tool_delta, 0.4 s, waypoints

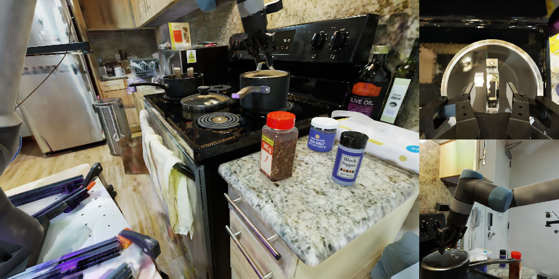R 186 57 724, 32 93 17, 48 -1 -88, 45. Camera 213, -3 43 90, 100 6 0

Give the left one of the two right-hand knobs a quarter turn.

R526503459500506500501
